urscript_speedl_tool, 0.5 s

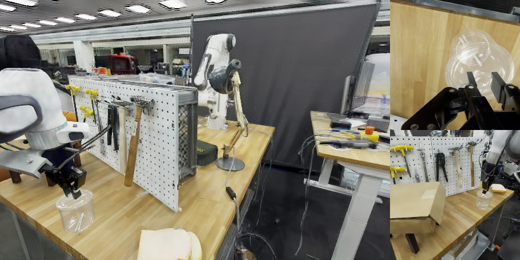R -347 349 475, 4 99 13, -95 0 33, 25. Camera 469, 1 30 95, 100 -2 0

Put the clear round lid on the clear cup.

speedl(in_tool([0.007, 0.001, -0.030, 0.00, 0.01, 0.00]), a=5)
rq_move(120)
